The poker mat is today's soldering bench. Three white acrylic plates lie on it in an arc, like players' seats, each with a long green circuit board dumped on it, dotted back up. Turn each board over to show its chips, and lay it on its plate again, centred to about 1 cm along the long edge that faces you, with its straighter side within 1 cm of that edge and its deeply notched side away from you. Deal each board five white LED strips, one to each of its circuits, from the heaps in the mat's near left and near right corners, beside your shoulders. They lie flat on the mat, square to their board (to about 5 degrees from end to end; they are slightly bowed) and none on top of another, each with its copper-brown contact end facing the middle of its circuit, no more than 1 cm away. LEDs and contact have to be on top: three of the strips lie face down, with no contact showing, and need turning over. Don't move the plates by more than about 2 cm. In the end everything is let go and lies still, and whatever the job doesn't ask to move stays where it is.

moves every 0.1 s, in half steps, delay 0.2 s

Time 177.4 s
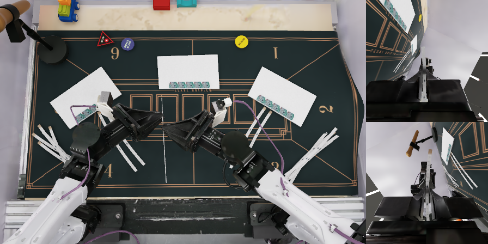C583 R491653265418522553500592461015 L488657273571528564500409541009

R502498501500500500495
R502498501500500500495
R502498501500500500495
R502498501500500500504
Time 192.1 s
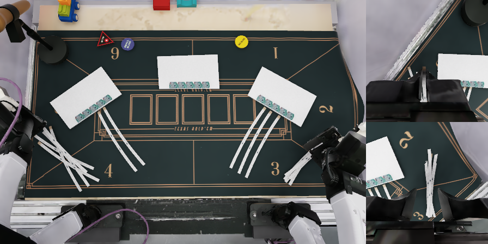C583 R617692251546579540566499425065 L382690274459576550577499564008

R521478506507504496500
R521476506507504496500
R522476509509504496500
R518476511510502495500
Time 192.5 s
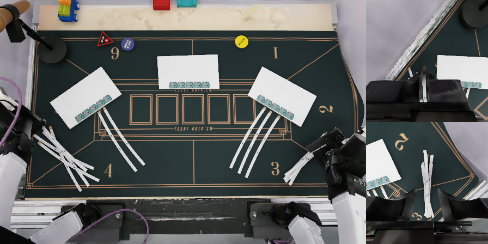C583 R619692250547579538564499423065 L382689274458575551576499565008

R513476514510500495500
R508476517508496494500
R508476517508496494500
R508478517507496496500
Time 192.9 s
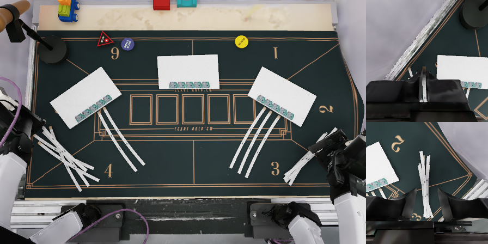C583 R620692248548579537562499421065 L382689274458575551576499565009

R508478517507498496500
R506480516507498496500
R505486512505498497500
R502492507
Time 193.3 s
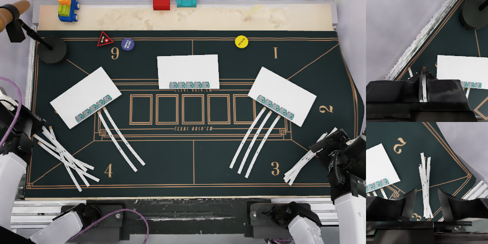C583 R621690249549578538562499422065 L382689274458575551576499565009

R501496504
R501498504
hold
hold
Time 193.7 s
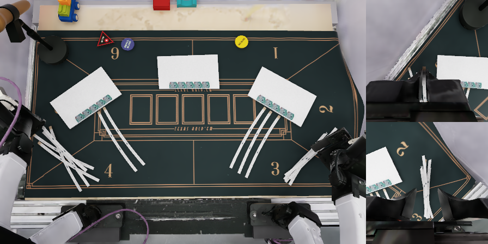C583 R621689250549577540563500422065 L382689274458575551576499565009

R505500512505498497494 L511504499
R510498522507494496494 L521506500499496498500
R516504532510490495488 L551508504499498498500
R521514533508488494488 L574512505
R517518526505490497488 L567514499497500497500
R517526522503492497488 L570518487
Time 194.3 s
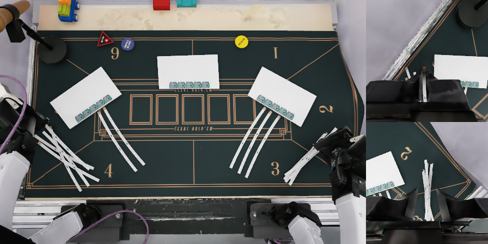C583 R623688253550575544565502424054 L386688277458575552577499564009

R514530517501492498488 L574528476493498496500
R513534514501492498488 L578534469490498497500
R508542507496494501488 L590536470490504497500
R506548502494496505488 L586534469492502500500
